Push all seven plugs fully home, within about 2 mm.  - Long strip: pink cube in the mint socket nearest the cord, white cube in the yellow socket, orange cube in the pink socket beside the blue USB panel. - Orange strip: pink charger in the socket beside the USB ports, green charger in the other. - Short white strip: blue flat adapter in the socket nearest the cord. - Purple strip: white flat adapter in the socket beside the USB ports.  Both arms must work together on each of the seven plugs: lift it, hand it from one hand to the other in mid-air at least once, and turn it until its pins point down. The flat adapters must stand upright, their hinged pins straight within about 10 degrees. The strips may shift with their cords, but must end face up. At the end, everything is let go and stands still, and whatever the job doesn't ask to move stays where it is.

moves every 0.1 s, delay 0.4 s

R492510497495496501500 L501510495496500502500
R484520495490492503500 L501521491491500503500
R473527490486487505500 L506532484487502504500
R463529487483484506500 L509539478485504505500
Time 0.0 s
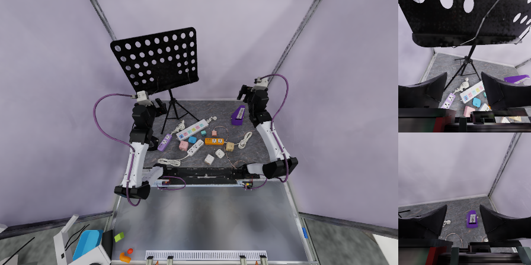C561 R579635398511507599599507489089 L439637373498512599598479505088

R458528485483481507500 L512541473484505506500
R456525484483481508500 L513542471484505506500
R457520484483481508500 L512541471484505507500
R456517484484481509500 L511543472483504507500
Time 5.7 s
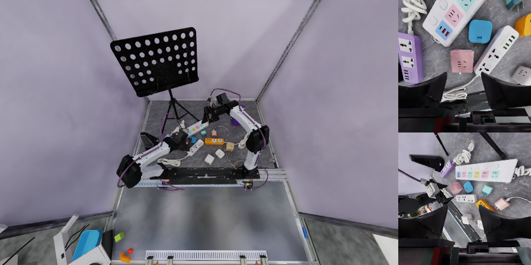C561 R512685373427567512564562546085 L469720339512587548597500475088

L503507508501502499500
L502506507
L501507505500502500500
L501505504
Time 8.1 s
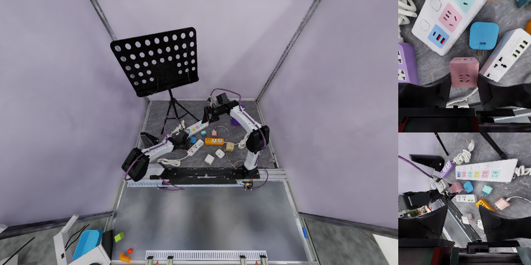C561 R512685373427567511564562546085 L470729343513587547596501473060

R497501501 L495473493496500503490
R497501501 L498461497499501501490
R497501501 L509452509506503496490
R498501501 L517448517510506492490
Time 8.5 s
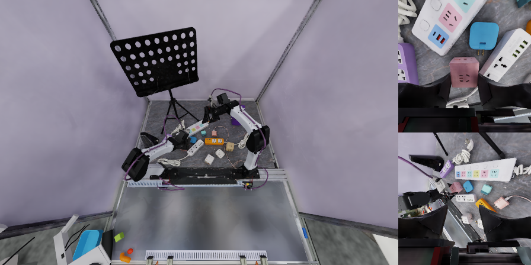C561 R513685373427567512564562545085 L469729343512588546596501473060

R498501501 L515461514509505493490
R498501500 L520463517512509492490
R498501500 L523462520515511490490
L522465519514510491490
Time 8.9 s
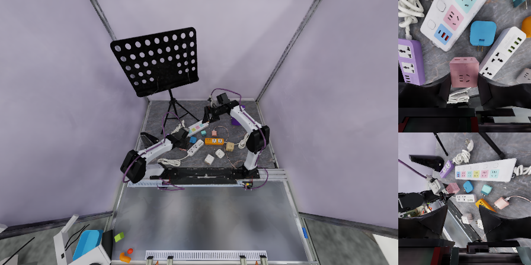C561 R513685373427567512564562546085 L469721342512589545596502472060

L528461525519512487490
L532460528521514486490
L537459531524517484490
L538459532526518483490
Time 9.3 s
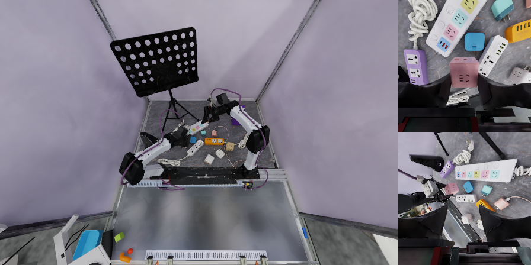C561 R512684373427567512564562546085 L472715345518585549594499466060

L537461531526519483490
L536462530526519483490
L537459531527519482490
L539457531528520481490
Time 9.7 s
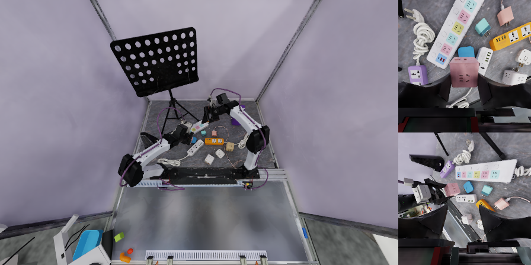C561 R512684373427567512564562546085 L479709351533575557589496455060

L539458530528520482490
L538458528527520482490
L531462521523516486490
L528461519522514486490
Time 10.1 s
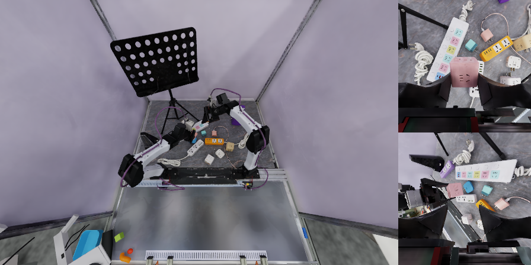C561 R512684373427567512564562546085 L487704358551559563580494441060

L525462516521513487490
L523464516520512487490
L518468513517510489490
L516470511516509490490
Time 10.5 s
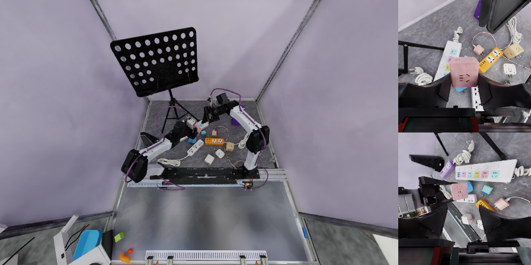C561 R512684373427567512564562546085 L495700365566542562570496429060

L515472510515508491490
L514474510514508492490
L513476509513507492490
L511476507511506493490
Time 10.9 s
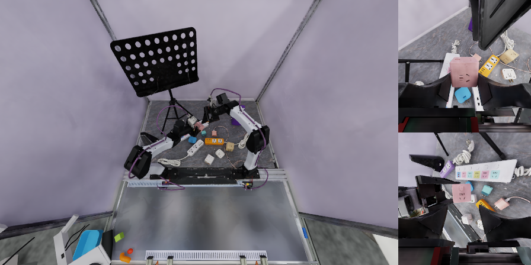C561 R512684373427567512564562546085 L499696369574530560564499423060

L510477507511505494490
L509479508510504494490
L507479507509503495490
L506479506508502495490
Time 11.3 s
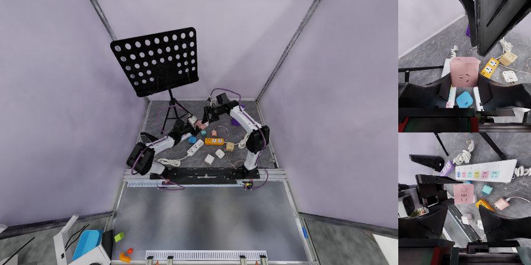C561 R512684373427567512564562546085 L502696371578524558560500420060

L505476505508502495490
L505476504508502495490
L505476504508502495490
L505477504508502496490
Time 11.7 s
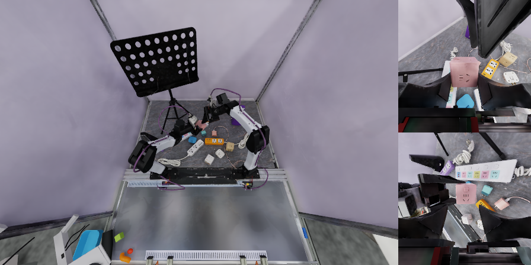C561 R512684373427567512564562546085 L503696372579522557558501419060

L504478504507502496490
L503482503506501497490
L502485503505501498490
L502487503504500498490
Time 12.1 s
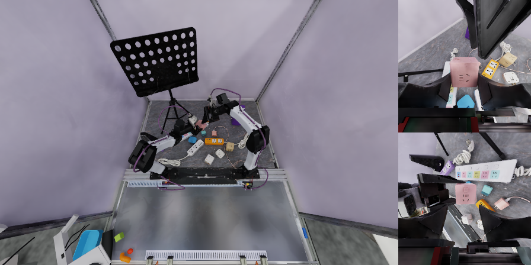C561 R512684373427567512564562546085 L503695372580521557558502418060

L501491502
L500495501
hold
hold
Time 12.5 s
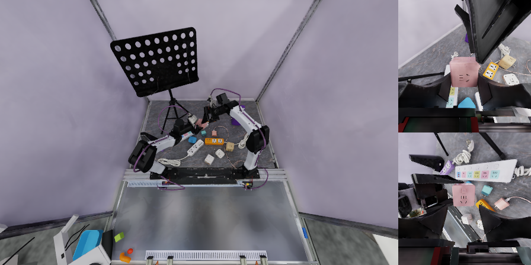C561 R512685373427567512564562546085 L504692373581517556557504418060

hold
R498501504501501500500
R495501507502502499500
R491504507502502499500
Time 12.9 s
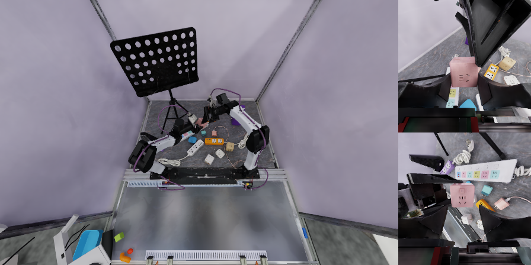C561 R512685373427567512564562546085 L504691373581515557556505418060

R487506506
R485505505 L500502500
R486505505 L500502500
R490503504 L500502499
R492504504
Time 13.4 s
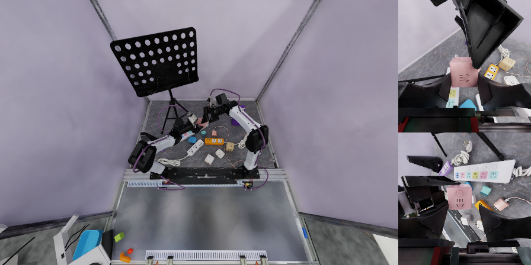C561 R511686374428568513565561546085 L504690373581514557556505418060

R492504502 L500502500
R491507501
R493508499
R495509498499499500500
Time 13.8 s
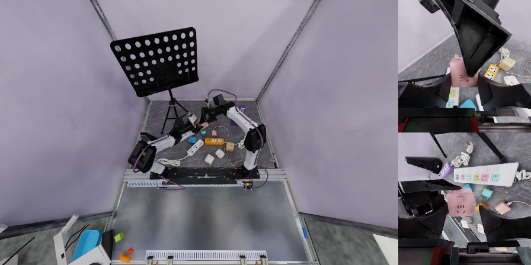C561 R508688375428568513565560546085 L504690373581514557557505418060

R497509498 L500502499
R497507498
R498506498 L500502499
R498505497 L500502499
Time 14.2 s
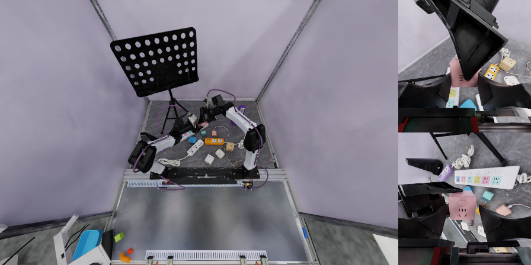C561 R505689376427567514565560547085 L504690373581514557557505418060

R498504497
R498504497
R498504497
R499504497
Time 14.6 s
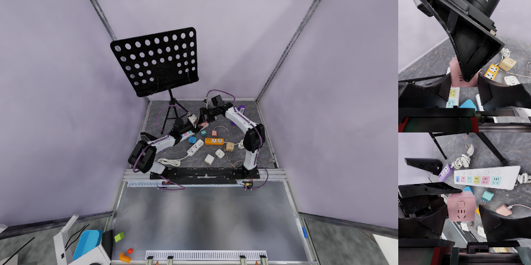C561 R505690376427567514565560547085 L504690373581514557557505418060

R500502498
hold
hold
hold
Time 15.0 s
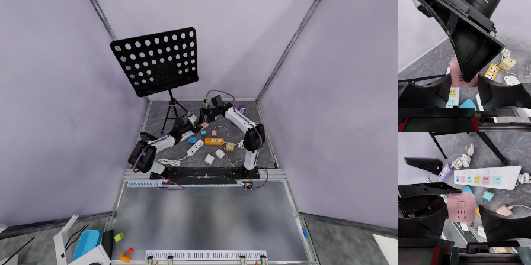C561 R505691375427567514565560547085 L504690373581515557557505418060

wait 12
R499498500500500500461
R499498500500500500461
R499499500500500500472
R501500502501500499488
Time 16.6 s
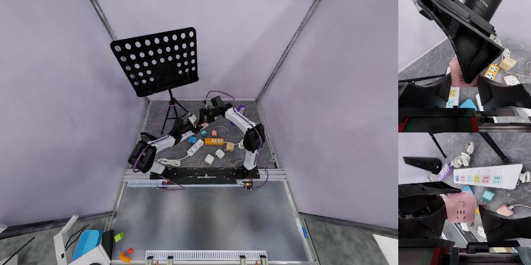C561 R505691375428568513565560547085 L504690373581515557557505418060

R502500502501501499488 L500500500500500500521
R502500502501501499488 L500499500500500500521
R504503501500501497490 L501501499499501501518
R506505500500500495490 L501504497498502501500
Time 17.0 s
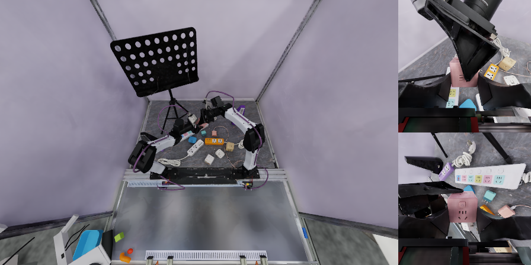C561 R504691374427567512564561547060 L504691373581515557557505418060

R511504504503501492490 L497507493497503502500
R515502509506502490490 L492508488496503502500
R512505519510503485490 L481507480495504502500
R508510525513502481490 L472510473493503502500
